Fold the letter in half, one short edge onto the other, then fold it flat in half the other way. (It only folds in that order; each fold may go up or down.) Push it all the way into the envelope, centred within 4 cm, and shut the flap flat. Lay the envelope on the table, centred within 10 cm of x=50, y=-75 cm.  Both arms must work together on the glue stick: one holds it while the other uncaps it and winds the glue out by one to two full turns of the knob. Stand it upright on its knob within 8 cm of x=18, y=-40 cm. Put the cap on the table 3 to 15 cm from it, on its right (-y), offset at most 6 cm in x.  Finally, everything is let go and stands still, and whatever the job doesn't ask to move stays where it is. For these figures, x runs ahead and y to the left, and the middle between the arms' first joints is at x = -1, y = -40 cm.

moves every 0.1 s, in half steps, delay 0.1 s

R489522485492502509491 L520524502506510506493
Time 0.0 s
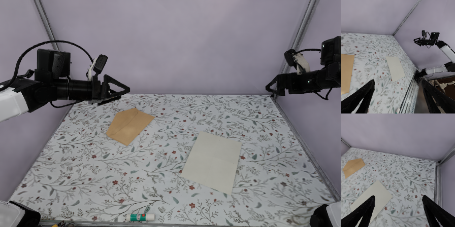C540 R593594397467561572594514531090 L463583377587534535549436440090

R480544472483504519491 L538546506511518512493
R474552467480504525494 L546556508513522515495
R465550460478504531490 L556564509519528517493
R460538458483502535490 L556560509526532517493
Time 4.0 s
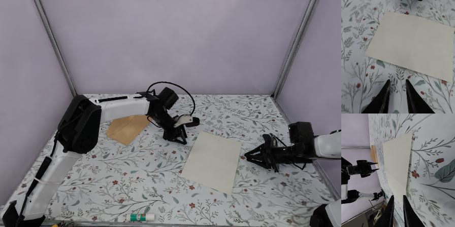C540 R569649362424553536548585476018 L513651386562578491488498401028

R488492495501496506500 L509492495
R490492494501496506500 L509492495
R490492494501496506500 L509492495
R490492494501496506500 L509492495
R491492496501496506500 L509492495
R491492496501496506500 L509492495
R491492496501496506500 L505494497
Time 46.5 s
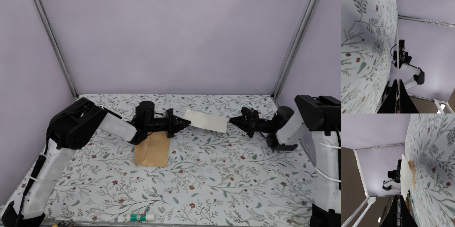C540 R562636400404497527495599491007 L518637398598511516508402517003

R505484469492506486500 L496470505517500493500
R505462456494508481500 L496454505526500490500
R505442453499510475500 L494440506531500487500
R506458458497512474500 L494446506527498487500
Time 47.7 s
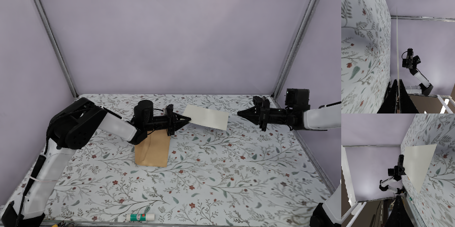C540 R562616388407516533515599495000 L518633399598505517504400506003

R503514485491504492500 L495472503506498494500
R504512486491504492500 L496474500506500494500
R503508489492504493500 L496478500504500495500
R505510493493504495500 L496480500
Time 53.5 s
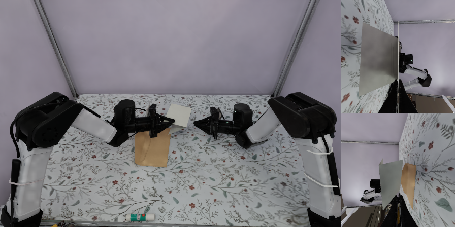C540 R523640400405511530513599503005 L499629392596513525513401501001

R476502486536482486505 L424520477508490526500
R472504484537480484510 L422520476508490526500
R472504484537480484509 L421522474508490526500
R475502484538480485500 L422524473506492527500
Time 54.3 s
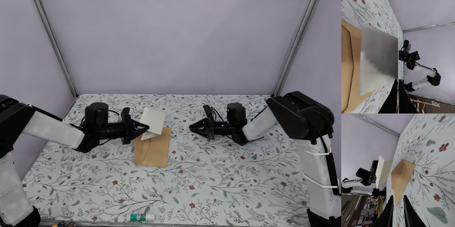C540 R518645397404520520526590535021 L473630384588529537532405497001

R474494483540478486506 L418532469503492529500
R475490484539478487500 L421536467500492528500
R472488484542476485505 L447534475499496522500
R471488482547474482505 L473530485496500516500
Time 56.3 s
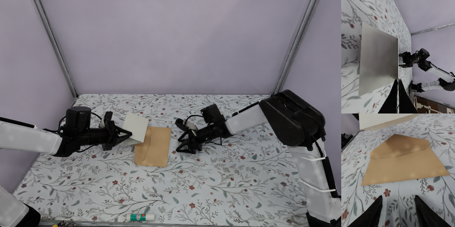C540 R505658385416555505514514598062 L460633379582540542545411496001

R483456507527492498500 L500510500
R487454510519496501500 L500508500
R488452511514498504500 L500508500
R488452511512500505500 L502508499
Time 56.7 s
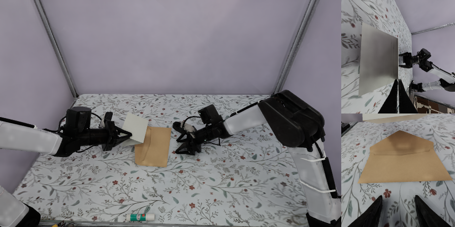C540 R504659384418557506511506599062 L460633379581540542546411496001

R487452510510500506500 L501508502
R487452510508500507500 L501506502
R487452510508500507500 L503506501
R487452510508500507500 L503506501
R486450508508500507500 L501506502
R486452508508500507500 L501506502
R486452508508500507500 L501506502
R487450510508500507500 L501506502
R487452510508500507500 L501506502
R487452510508500507500 L501506502
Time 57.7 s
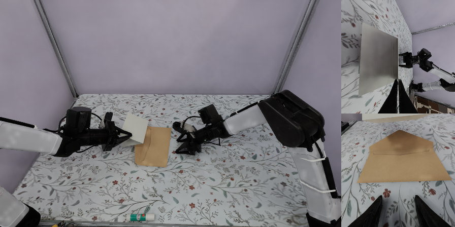C540 R504659384418557506511506599062 L460634378581541542546411497001

R486452508508500507500
R486452508508500507500
R487450510508500507500 L501496502
R487452510508500507500 L501496502
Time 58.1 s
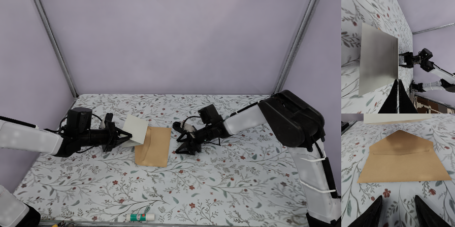C540 R504659384418557506511506599062 L460634378581541541546411498001

R486452508508500507500 L501496502
R486450508508500507500 L503496501
R487452510508500507500 L501496502
R486452508508500507500 L501496502
R486452508508500507500 L501496502
R486452508508500507500 L501496502
R486452508508500507500
R479466516508500507500 L498520501
R473484522508500507500 L493542500
R475502521507500505500 L488564500
R483522514 L485574495
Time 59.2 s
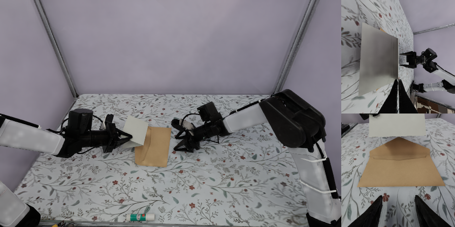C540 R502654387417554508511501599062 L459640379580543541547412500001

R485536506 L491558496505504497500
R483538503 L495540499509506495500
R486530503 L498524501512506493500
R487520505 L497518499512506493500
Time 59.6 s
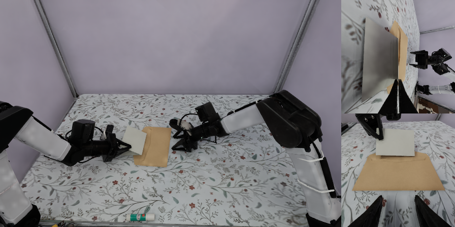C540 R500656387417555508510500599062 L456651379579545540548413503001

R492518507 L500510496510506494500
R496520505 L501502495507504496500
R498522504 L502500492
R498524504 L501498490
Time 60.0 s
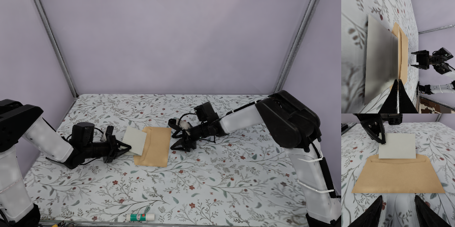C540 R499656387417554509510500599062 L456653379580543541547412499001

R498524504 L501498490503502498538
R498524504 L501498490502502496538
R498522504 L502498492502502496529
R497522502 L502498492
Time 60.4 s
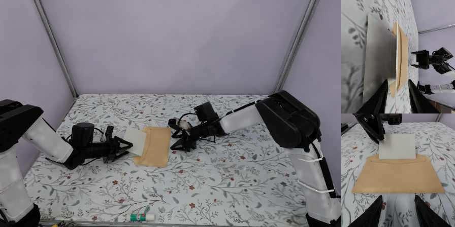C540 R499656387416554509510500599062 L456652379581542541547412498038

R498522501 L502500492
R498516501 L502500492
R497514502 L502500492
R498514501 L501500490
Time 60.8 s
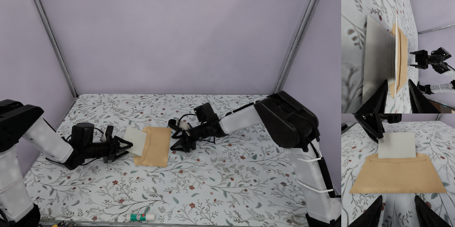C540 R499657387416554509510500599062 L456652379581542542547412498038

R498514501 L501500490
R498514501 L476492479
R498514501 L452484465
R498514501 L430474455
R498516501 L426458450503506498500
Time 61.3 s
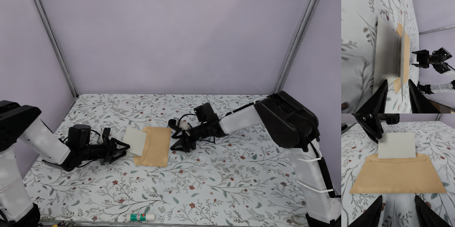C540 R499657387416554509511500599062 L450653377579543543547412501038

R498514501 L454432460509514499500
R498508501 L479422464508522502500
L500438468504522502500
L513460483508530507500
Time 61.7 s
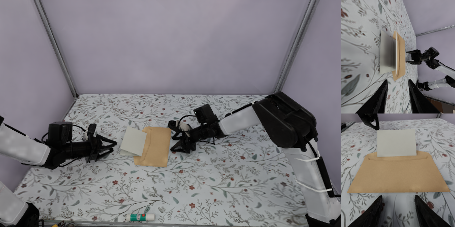C540 R499659387417555508511502599062 L443641374580541543548413493038

L519482496514536513500
L523496503521542516500
L525502507526546517500
L527506503529548518500
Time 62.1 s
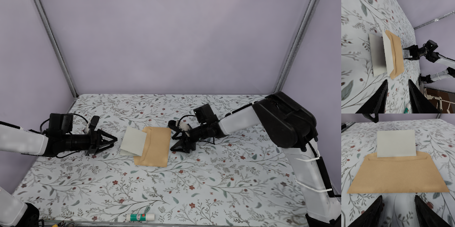C540 R499658388417554509511501599062 L445639377583543535552418478038

L528508500531550517500
L531504501532552516500
L531504501532552516500
L531504498532552516500
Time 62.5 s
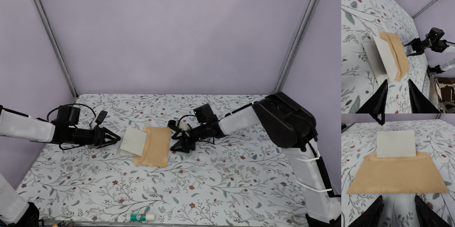C540 R499658388417554509511501599062 L446641381584548526554429456038

L534504494531552517500
L535506493531554517500
L534506494531554517500
L530508496531552517500
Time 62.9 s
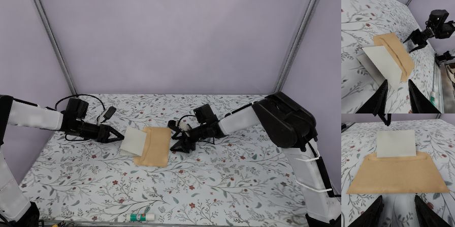C540 R499659388417554509511501599062 L450642384583553515548443433038

L529510495529550518500
L528510496529550518500
L526512497528548521500
L524514498529548523500
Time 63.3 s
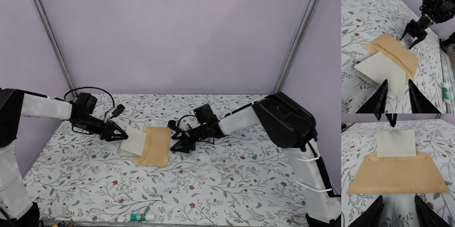C540 R499659388417554509511501599062 L454642387581558506535459416038

L522514499529548523500
L522516499527548524500
L522516499527546524500
L520516495525544523500
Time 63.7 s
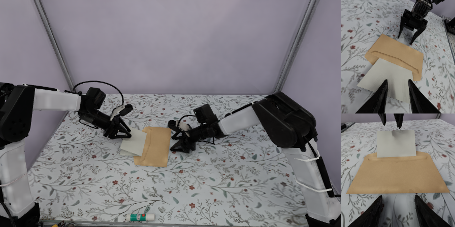C540 R499659388417554509511501599062 L457643391575566500519478405038

L517514493522540522500
L514512492518536520500
L512512493517532518500
L514512492516530516500
